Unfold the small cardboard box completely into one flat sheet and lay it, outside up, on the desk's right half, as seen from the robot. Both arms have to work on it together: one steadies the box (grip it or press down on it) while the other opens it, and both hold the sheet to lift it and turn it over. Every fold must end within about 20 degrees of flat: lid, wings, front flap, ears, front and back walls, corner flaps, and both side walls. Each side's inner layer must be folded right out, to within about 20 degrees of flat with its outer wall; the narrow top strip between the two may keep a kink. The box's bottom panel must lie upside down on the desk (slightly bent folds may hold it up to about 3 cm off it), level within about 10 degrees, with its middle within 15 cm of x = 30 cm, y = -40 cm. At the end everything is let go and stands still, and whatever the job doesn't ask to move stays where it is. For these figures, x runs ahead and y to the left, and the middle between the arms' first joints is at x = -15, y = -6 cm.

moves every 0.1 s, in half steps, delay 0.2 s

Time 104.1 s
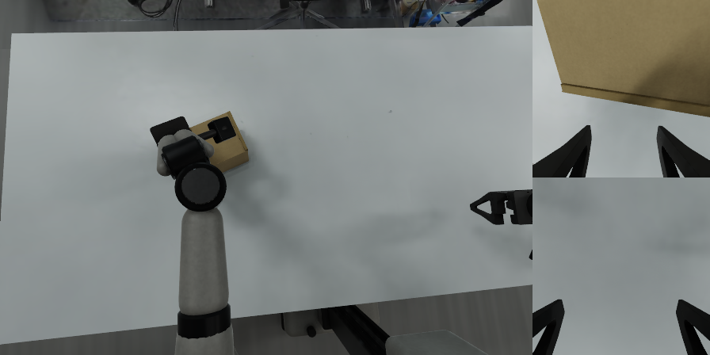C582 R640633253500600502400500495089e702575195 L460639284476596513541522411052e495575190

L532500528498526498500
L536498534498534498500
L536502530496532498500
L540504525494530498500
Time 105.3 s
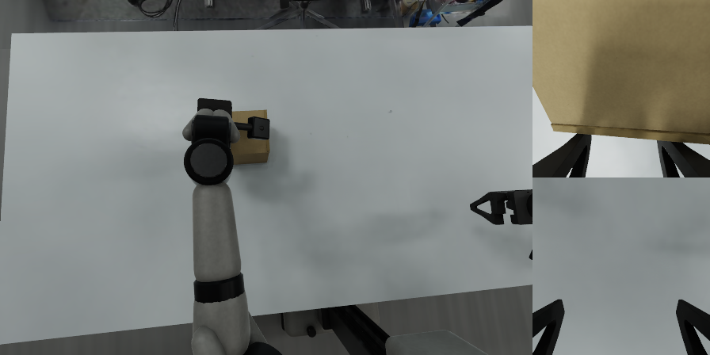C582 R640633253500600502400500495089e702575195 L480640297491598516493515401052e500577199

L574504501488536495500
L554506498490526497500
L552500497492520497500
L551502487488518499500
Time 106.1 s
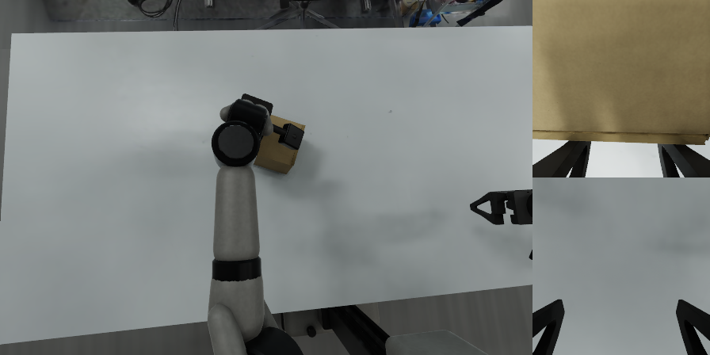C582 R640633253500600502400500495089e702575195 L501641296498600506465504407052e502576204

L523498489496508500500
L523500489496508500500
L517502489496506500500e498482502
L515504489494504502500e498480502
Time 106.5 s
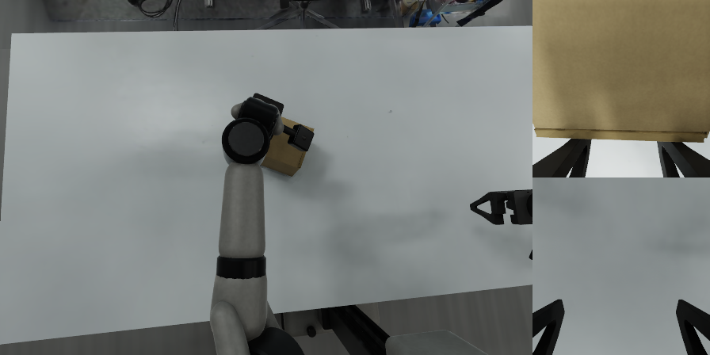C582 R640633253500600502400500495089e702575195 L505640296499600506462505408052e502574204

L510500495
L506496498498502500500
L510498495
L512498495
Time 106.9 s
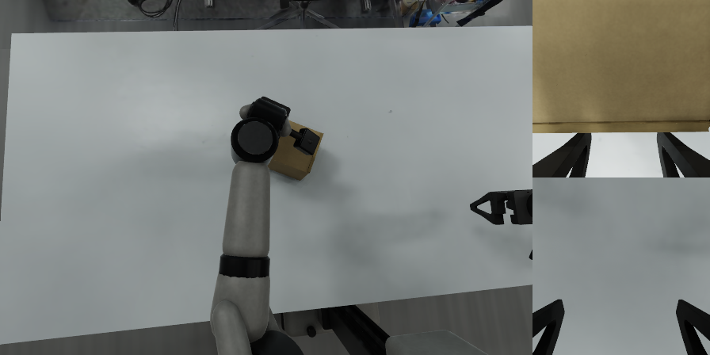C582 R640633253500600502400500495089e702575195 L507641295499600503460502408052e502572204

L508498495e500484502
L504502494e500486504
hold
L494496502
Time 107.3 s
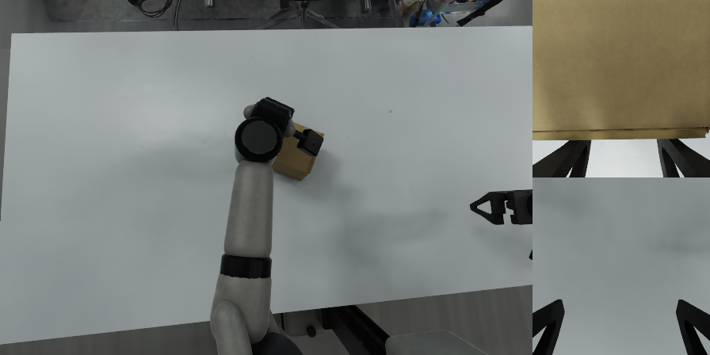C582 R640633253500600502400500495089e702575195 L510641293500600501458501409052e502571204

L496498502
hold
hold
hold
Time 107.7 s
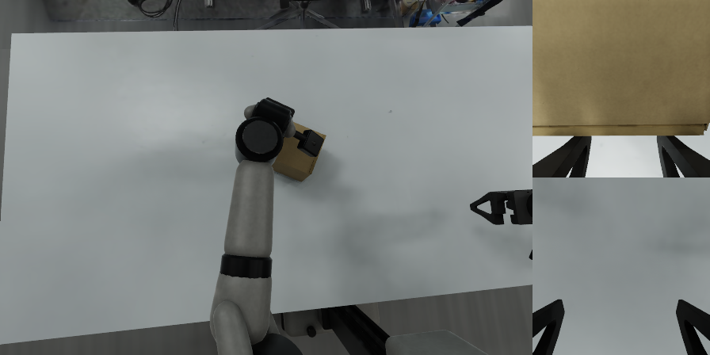C582 R640633253500600502400500495089e702575195 L509641294499600502459501409052e502570205

L504500502498500500500
L510500505496498500500
L536500496496504500500
L567500486498512500500
L578502473498516500500
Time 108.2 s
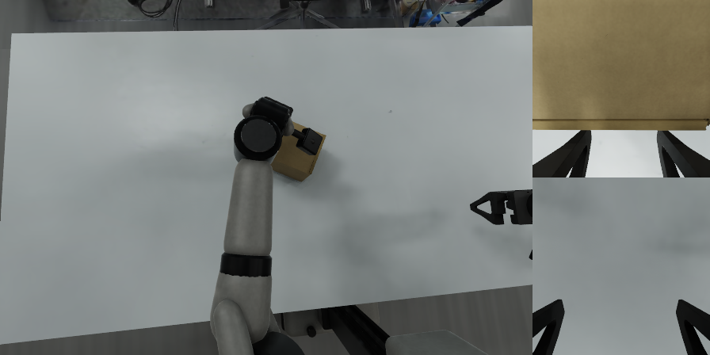C582 R640633253500600502400500495089e702575195 L510640294499600502460501408052e502570205

L572504467498512500500e493482488
L561502462498506500500e491478487
L563502462
L566494468
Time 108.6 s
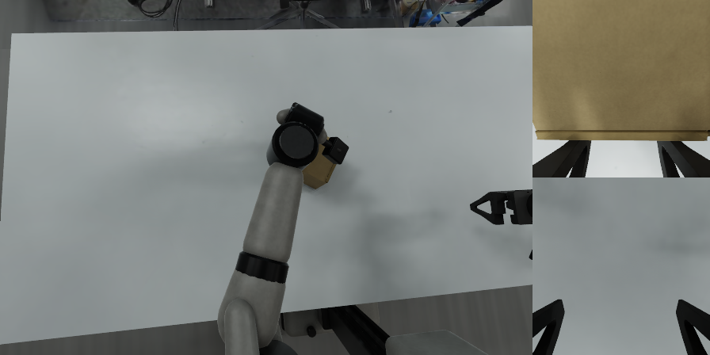C582 R640633253500600502400500495089e702575195 L525642288499600499452499412052e501569203

L566496464500498500500
L567504456498494500500
L565502458500490500500
L563502458500486500500
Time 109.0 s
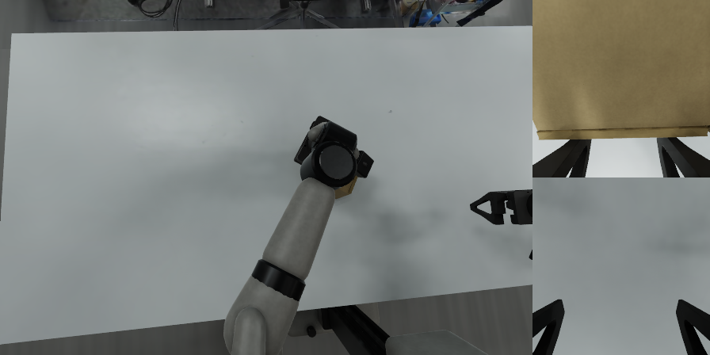C582 R640633253500600502400500495089e702575195 L538640282500600501455500411052e500567201

L563502458500484500500
L565502458500480500500
L567502458498478498500e511502511
L571500459498474498500e517506519
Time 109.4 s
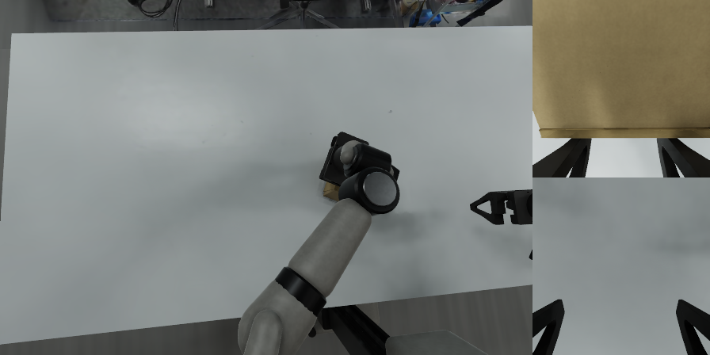C582 R640633253500600502400500495089e702575195 L549640274499600501468501405052e501567201

L575496463500470498500
L566494474502476498500
L553496479500482498500
L543496483500482500500
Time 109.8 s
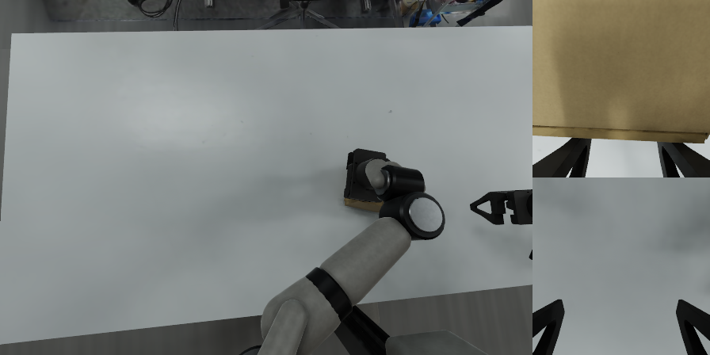C582 R640633253500600502400500495089e702575195 L561641267500600501488501401052e504569204

L543496481500482500500
L545498481498484498500e524502526
L541498483498484498500e524500526
L528456500494492498460
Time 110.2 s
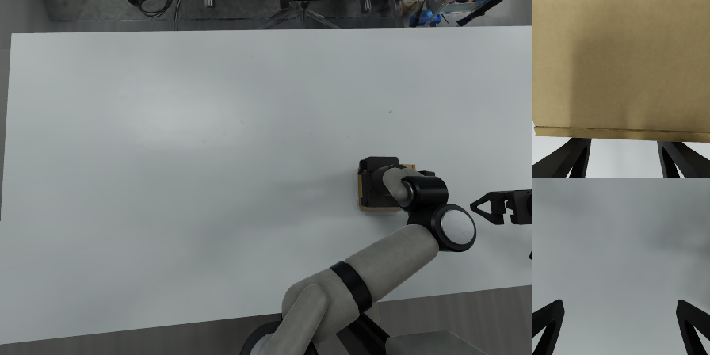C582 R640633253500600502400500495089e702575195 L568641264499600500503500400052e508571208

L515416511488498497460
L526416530488500499461
L546446539490502499481e547448549
L559472524486504497500e553460548
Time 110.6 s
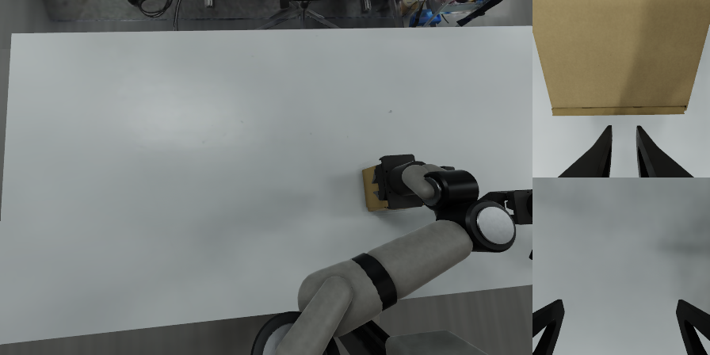C582 R640633253500600502400500495089e702575195 L571628267500600496508496400000e512565214

L537482514494504500500
L533496514496504500500
L534512506492504499500
L536514502492504497500e535490522
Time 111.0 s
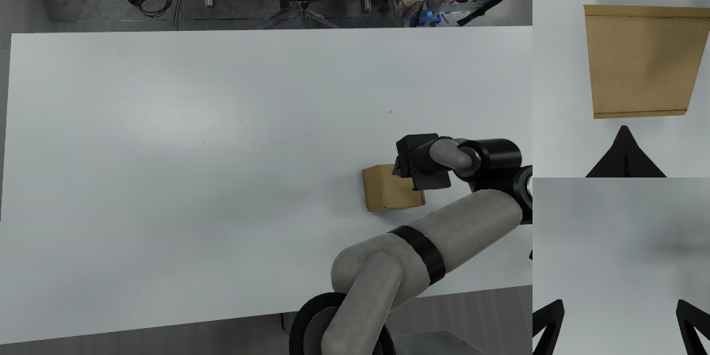C582 R640633253500600502400500495089e702575195 L578625272500600491508491401000e519559221

L534510500494504498500e529484518
L524506506
L522504505498504500500
L520504503
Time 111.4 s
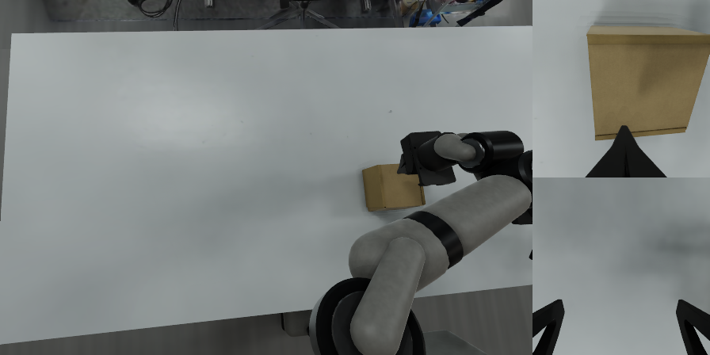C582 R640633253500600502400500495089e702575195 L583628272501599486508486401000e524558224

L516504501
L516504499496504498500e516486507
L516506499e518482507
L514504503
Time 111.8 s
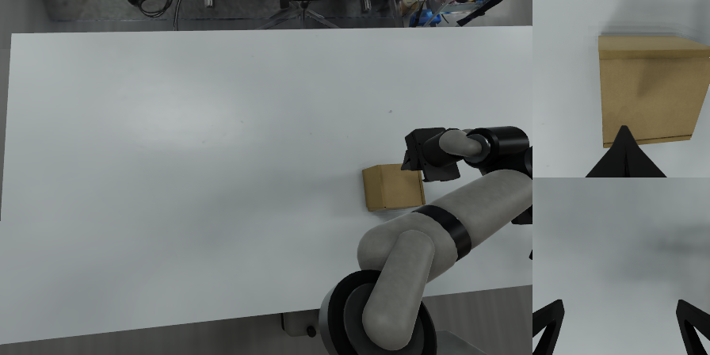C582 R640633253500600502400500495089e702575195 L586629273502599484508484402000e527558225

L514502501
L510504497
L506502496
L504502496
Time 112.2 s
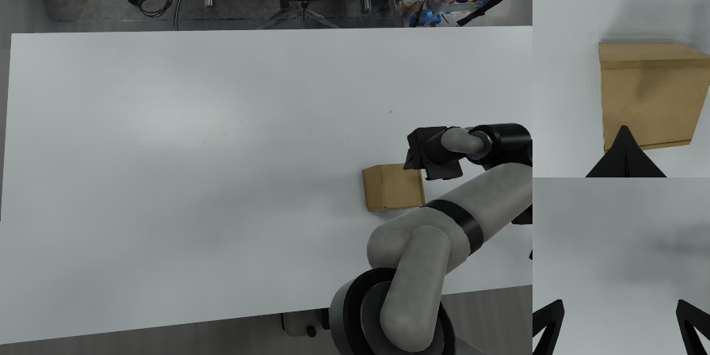C582 R640633253500600502400500495089e702575195 L587629274502599484507484402000e528556226

L506502496
L504504496
L504502498
hold
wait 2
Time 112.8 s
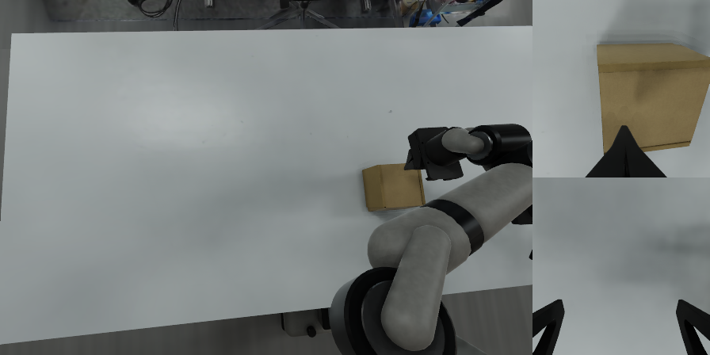C582 R640633253500600502400500495089e702575195 L588629273502599484506483402000e529556226

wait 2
L500504500
L498508502
L498510504
L498512504500502500500
L498514504
L498514504e506496502
L498512504e506496502
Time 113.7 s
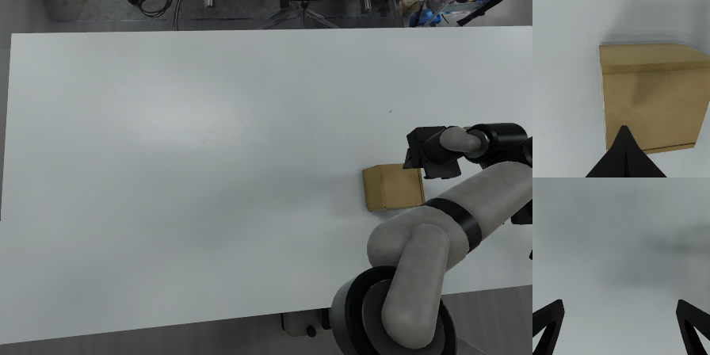C582 R640633253500600502400500495089e702575195 L587630274502599483505483402000e529556226

L498510500
L502506502
L500508502
L500510502
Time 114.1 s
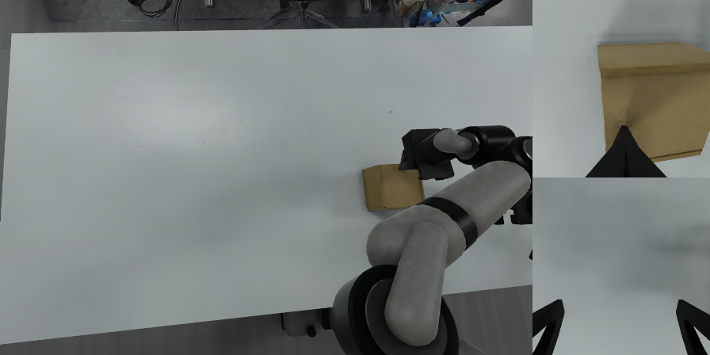C582 R640633253500600502400500495089e702575195 L587633274501599483505483402000e530557226

L500512502
L502514500
L502512502
L502514500
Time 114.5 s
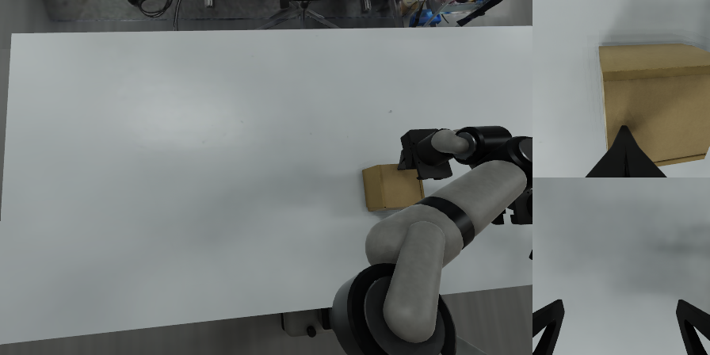C582 R640633253500600502400500495089e702575195 L587634274501599483505483402000e530557226

L500500500
L500500500
L500500498
hold
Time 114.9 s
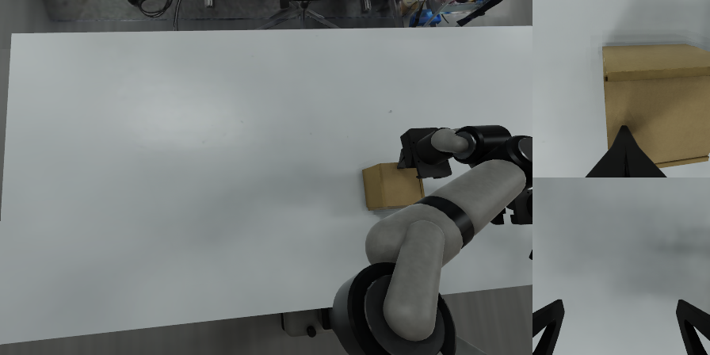C582 R640633253500600502400500495089e702575195 L587634275501599484505484401000e530557227

L500502498
L500504498
L500506496
L500508494
L500508500
L498506506
L499506514
L499508516
L499508516
L499508516
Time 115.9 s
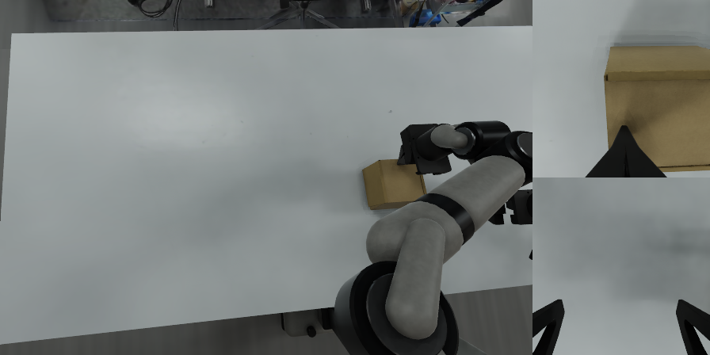C582 R640633253500600502400500495089e702575195 L587634279502599485505485401000e531557227

L499510516
L499512516
L499512514
L499512512
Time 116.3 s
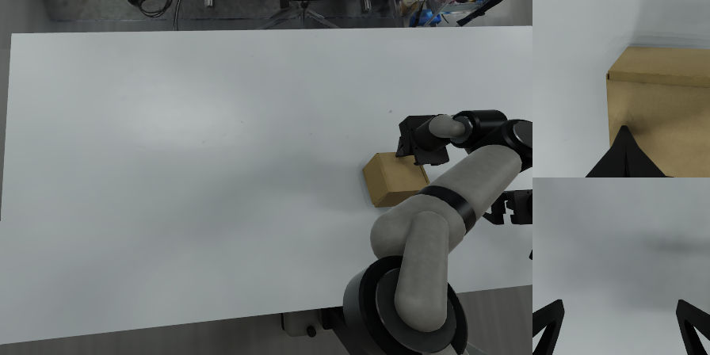C582 R640633253500600502400500495089e702575195 L587635283501599485505485401000e533558228

L499514510
L499514510
L500514506
L500516502
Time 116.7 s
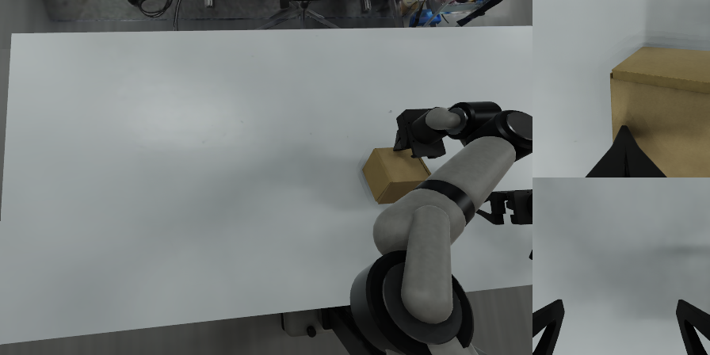C582 R640633253500600502400500495089e702575195 L586636287501599486505485401000e536559229

L500518502
L500518504
L500518506e514502505
L501518508e516502505
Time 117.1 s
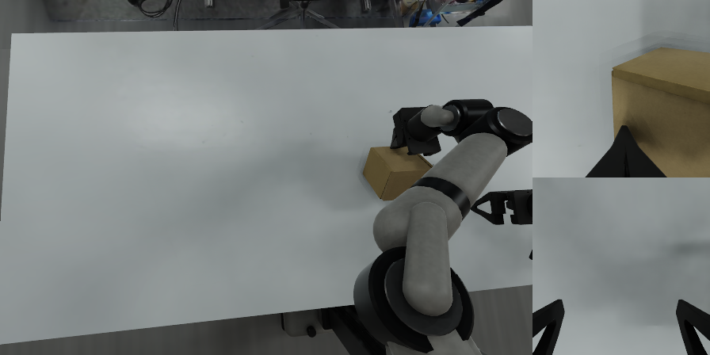C582 R640633253500600502400500495089e702575195 L586639288501599485505485401000e537560230

L501518510
L503514514
L503504516
L501492520
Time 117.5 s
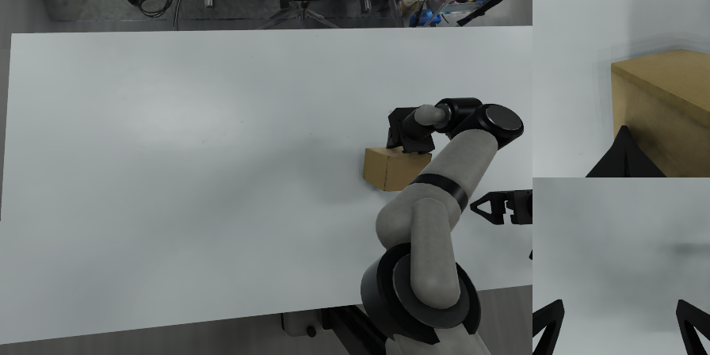C582 R640633253500600502400500495089e702575195 L586643290501598483505483402000e540561231

L501472520
L501458516
L501466512
L501484508
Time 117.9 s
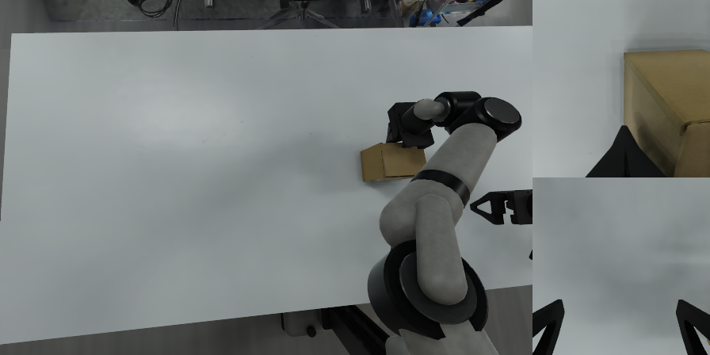C582 R640633253500600502400500495089e702575195 L586640293501599483505483402000e542560231

hold
hold
hold
hold
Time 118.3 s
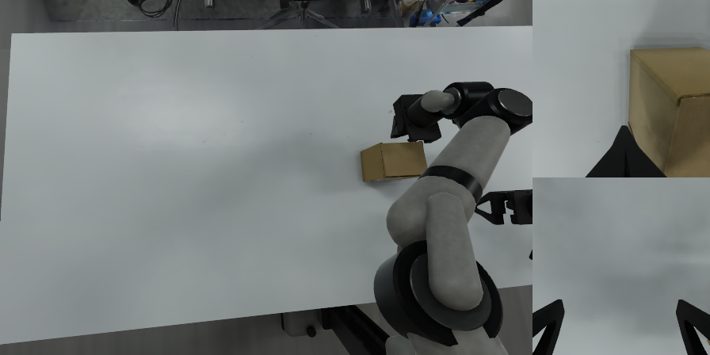C582 R640633253500600502400500495089e702575195 L586637294501599484505484401000e542559231

hold
hold
R496500500e500500500
R486502497498504506500e500498502
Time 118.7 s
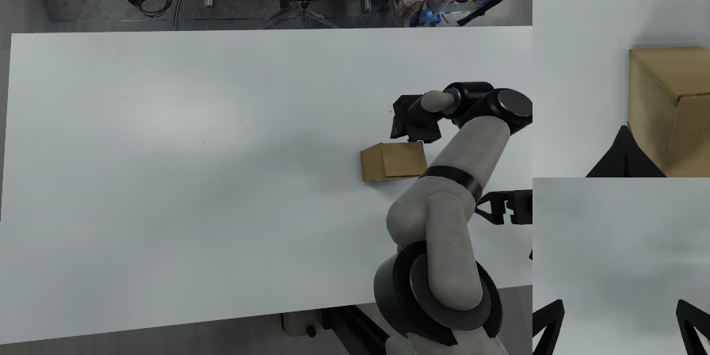C582 R640633253500600502400500495089e702575195 L586637294501599484505484401000e542559231

R473504490495506512500e500494502
R457504489493510518500e500490504
R447504488491514521500e500488506
R437500490490518527500e500484506
R430498491492522530500e500482506
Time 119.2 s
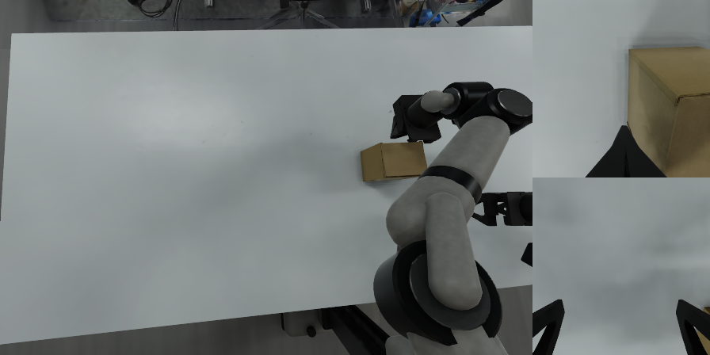C582 R631635250488599496401488502089e701574196 L586637294501599484505484401000e542559231

R428498493492526532500e500478506
R426494497494530534500e500476506
R428490503496532534500e498476504
R433490510500534534500e498474504
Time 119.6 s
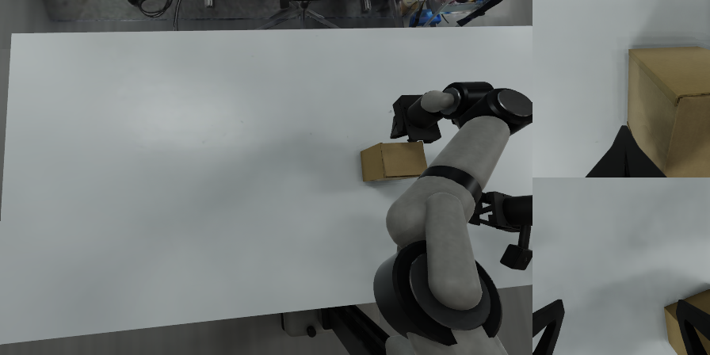C582 R616635248464593494408466522089e701570197 L586637294501599484505484401000e542559231

R441488514502536532500e498472502
R455486519506538530500e498470500
R466484526510540529500e498470498
R480486529514542525500e498470496
